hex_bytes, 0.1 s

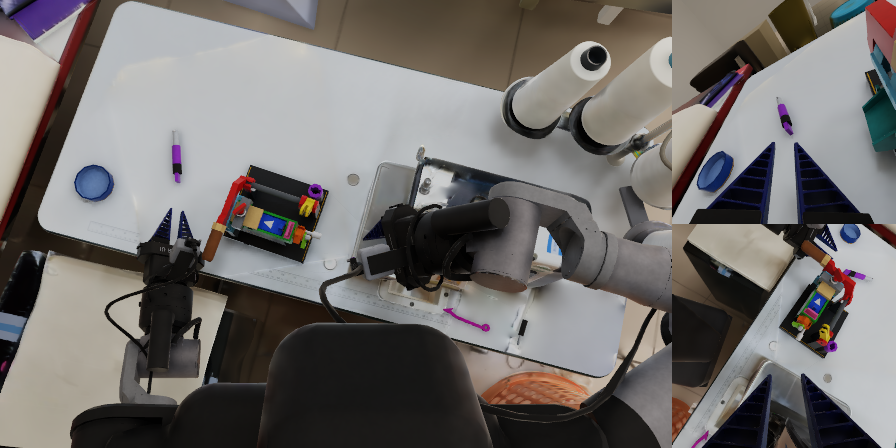R 55 920 129, -58 81 2, -27 -22 94, 31. L -306 1091 220, -1 26 97, 84 53 -13, 21. Camera 1159, 0 98 18, 100 0 0

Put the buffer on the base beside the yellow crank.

800800800800800800B217D97F685F8057AA71DCD1
